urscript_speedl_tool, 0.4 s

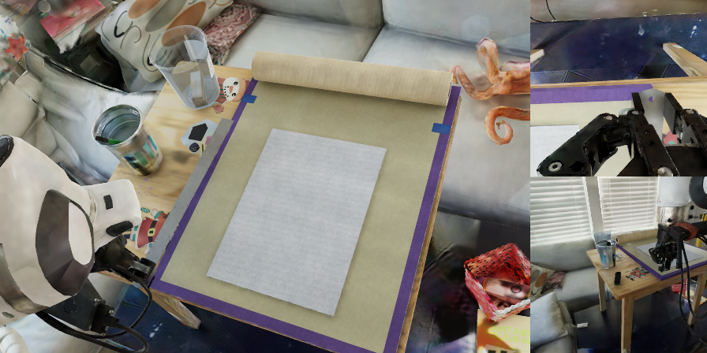R -354 663 277, 2 100 2, -92 1 40, 26. Camera 724, -19 82 54, 97 22 0

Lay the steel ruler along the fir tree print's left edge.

speedl(in_tool([-0.046, -0.085, 0.010, 0.00, 0.00, -0.01]), a=5)
rq_move(255)
